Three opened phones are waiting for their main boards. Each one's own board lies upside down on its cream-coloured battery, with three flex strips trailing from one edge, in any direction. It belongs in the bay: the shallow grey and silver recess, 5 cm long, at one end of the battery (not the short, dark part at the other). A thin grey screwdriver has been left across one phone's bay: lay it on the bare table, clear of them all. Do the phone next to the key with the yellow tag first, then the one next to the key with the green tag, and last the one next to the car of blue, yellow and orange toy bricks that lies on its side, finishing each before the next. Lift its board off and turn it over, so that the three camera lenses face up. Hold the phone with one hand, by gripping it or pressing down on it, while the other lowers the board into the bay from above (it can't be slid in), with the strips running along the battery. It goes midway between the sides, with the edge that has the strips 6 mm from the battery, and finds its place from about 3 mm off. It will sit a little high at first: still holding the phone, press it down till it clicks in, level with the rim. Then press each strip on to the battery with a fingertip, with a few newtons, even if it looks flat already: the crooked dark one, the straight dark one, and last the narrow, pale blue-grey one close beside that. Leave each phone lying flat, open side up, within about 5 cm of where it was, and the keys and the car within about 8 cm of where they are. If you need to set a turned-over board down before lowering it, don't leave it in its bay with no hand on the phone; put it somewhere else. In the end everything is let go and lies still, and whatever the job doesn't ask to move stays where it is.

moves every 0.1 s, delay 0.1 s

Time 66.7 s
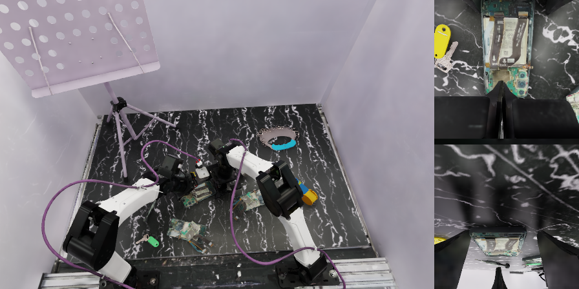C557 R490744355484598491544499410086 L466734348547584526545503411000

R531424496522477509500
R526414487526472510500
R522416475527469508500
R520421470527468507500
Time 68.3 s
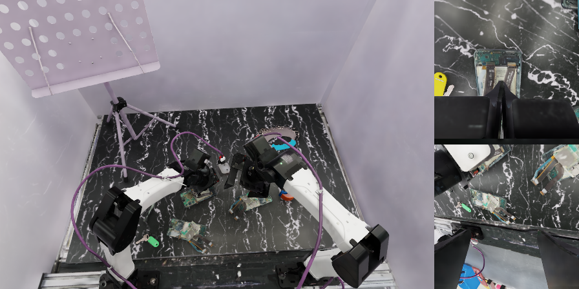C557 R512693333462588528588543483086 L483734352541588522542503409000

R495486507509498504500 L495507497497497502500
R495486506509498504500 L496505497498498501500
R495488505508498504500 L497504498
R497491504505499503500 L498503499
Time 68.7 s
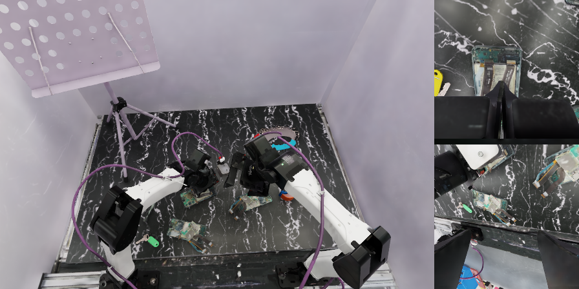C557 R511691334460586531588545486086 L483736351540589521544502410000

R498497503 L498502499
R499501502 L498502499
L498502499
R500502500 L498502499
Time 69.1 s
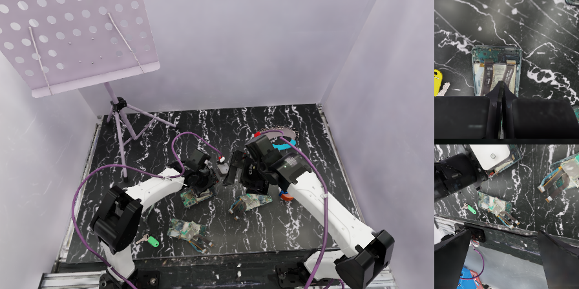C557 R510689335458584534587548489086 L483736351540589521544502410000

R500502500 L498502499
R500502500 L499502499
R500502500
R500502500
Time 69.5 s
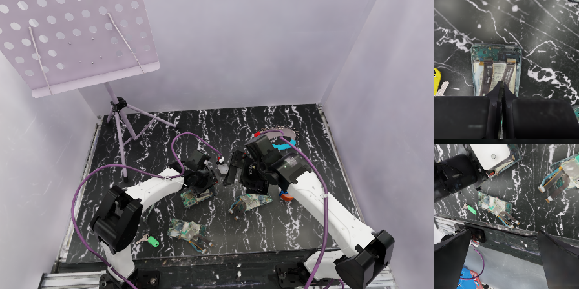C557 R510689335458584535587548489086 L482736351539590521544501410000

R500502500
hold
hold
hold
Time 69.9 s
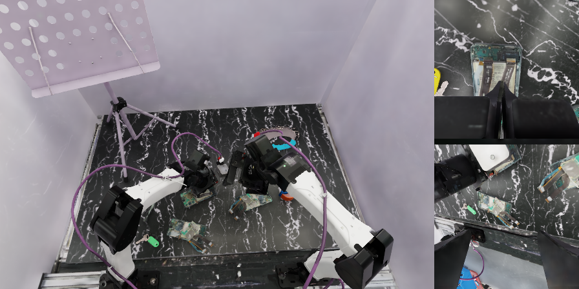C557 R510689335458584534587548489086 L482736351539590521544501410000

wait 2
L500506499499500501500
L499513497497500502500
L498517496496500503500
L497520494495500504500
L497519494495500504500
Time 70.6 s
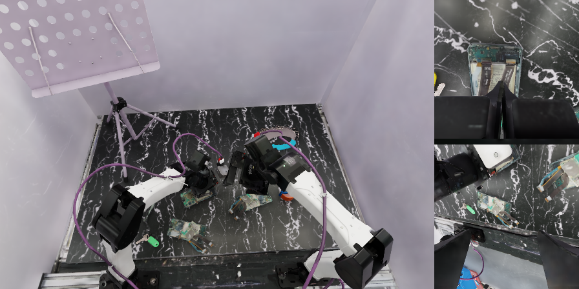C557 R510690335459585534587547488086 L482739350538591519544500410000

L497517494495500504500
L496520493494500505500
L494525491493500506500
L494524491493500506500
L495524492494500505500
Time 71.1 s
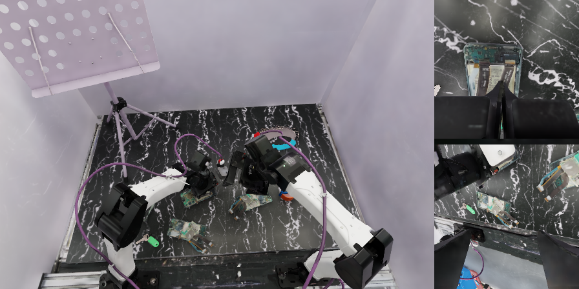C557 R510690335459585533587547488086 L481741350537591517544499410000

L495524491494500505500
L494524491494500505500
L498508496498501502500
L502491501502501498500
L504481502505501497500
L505471504507501495500
L501470513507500495500
L498469523507501495500
L496481523505500497500
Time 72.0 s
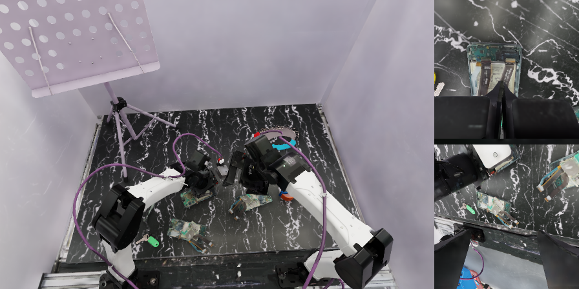C557 R510690335459585533587547488086 L481738351538590520545500411000

L498490520502501499500
L502498510
L504505503498504501500
L504503501498504501500
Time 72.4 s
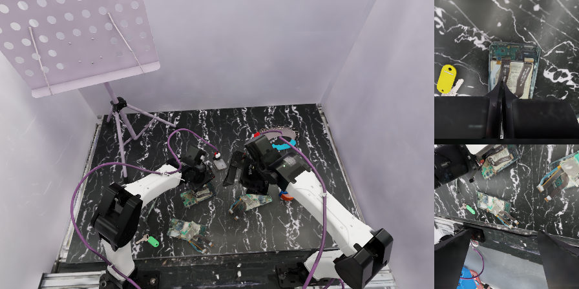C557 R510690335459585533587547488086 L479737356538590523547502412000

L504499501499503500500
L505495502500503499500
L506492503500503498500
L506492503500503498500
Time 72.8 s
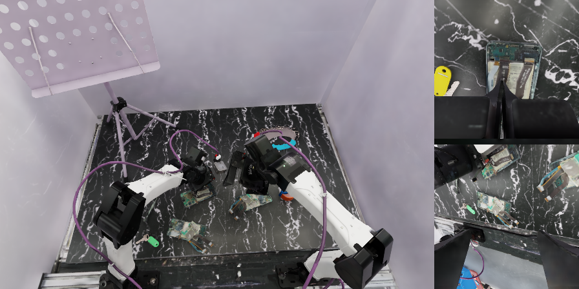C557 R510690335459585534587547488086 L478739355537591521546501411000

L506492503500503498500
L505493503
L503496501
hold
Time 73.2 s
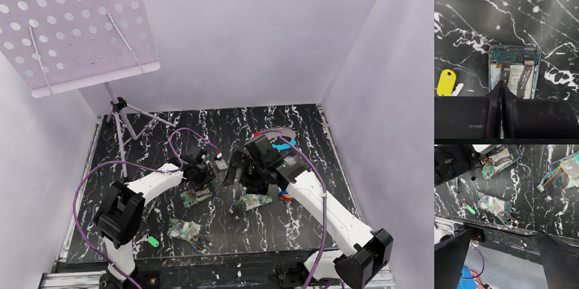C557 R510690335459585534587547488086 L480737356539590521544502410000

hold
hold
hold
hold
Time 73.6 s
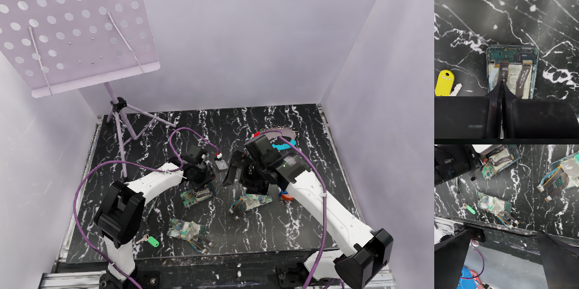C557 R510690335459585534587547488086 L480737356539590519544500410000

hold
L500504500500499501500
L499509499499499502500
L498514498497499503500
L497517497496499503500
L496517496496499503500
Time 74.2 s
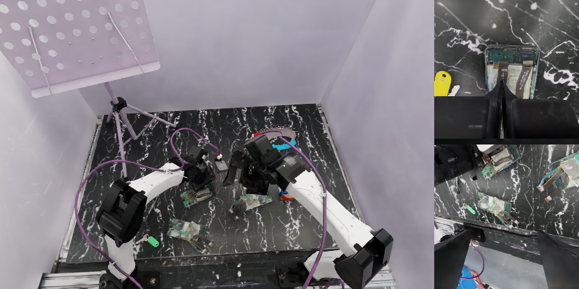C557 R510690335459585534587547488086 L479740355538591517544499410000

L496516495496499504500
L494522493495499505500
L493526492494499505500
L493526492495499505500
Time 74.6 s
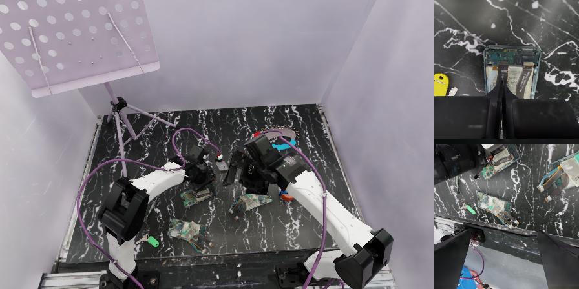C557 R510690335459585534587547488086 L479741355537592516544498410000

L493525492495499505500
L493525492495499505500
L493526492495499505500
L497508497500499501500
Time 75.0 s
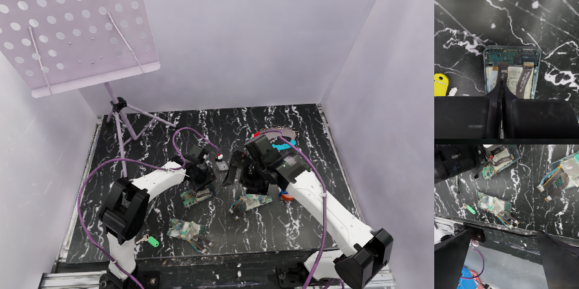C557 R510690335459585534587547488086 L479741355537592515544498410000

L501491502505499498500
L502480503507499496500
L503471505509499495500
L500469510509499495500
L498472514508499496500
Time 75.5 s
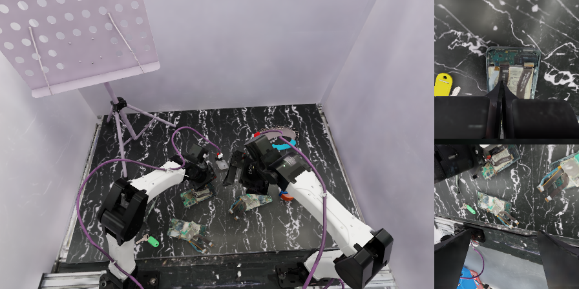C557 R510690335459585534587547488086 L480738356538591518544499410000

L496487513505499498500
L496498511502500499500
L498504505500500500500
L500510501499501501500
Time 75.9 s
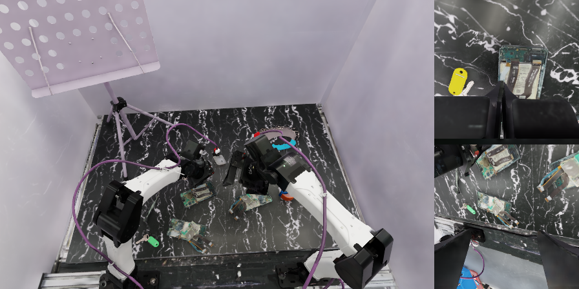C557 R510690335459585534587547488086 L478735359539589522545502411000

L501509499
L501506499
L502502500
hold
